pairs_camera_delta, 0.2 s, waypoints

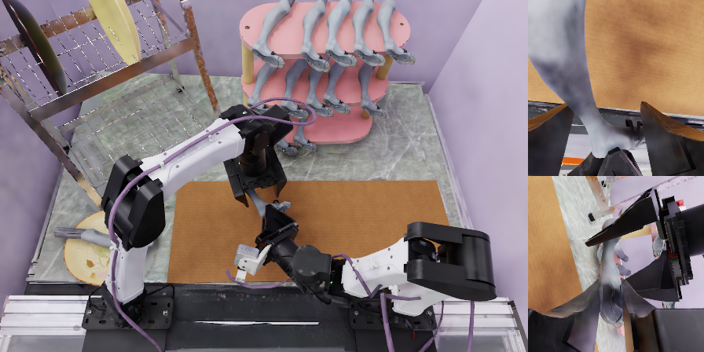R 7 85 876, -63 -63 46, 22 -71 -67, 21. L -8 47 915, 6 44 90, 95 -30 9, 71. Camera 944, 3 -52 -86

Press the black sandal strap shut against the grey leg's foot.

R: position x=+1 y=+1 z=+0 rotation rx=+0.1 ry=+0.1 rz=+0.0 grip=-21 | L: position x=-4 y=+10 z=+2 rotation rx=-1.1 ry=-1.3 rz=+0.8 grip=+1
